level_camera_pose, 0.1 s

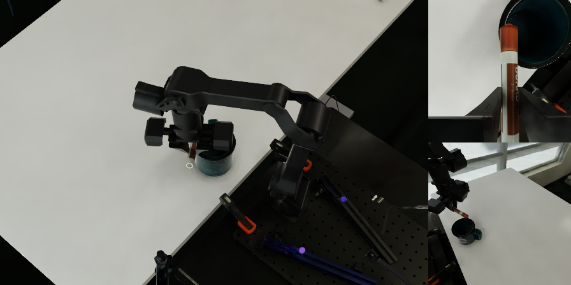R -51 1171 673, 5 100 2, 99 -4 -10, 14. Camera 1325, 0 86 51, 100 0 0
R487793418505600502599496490014

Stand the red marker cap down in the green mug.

R491789419502600492598496479009
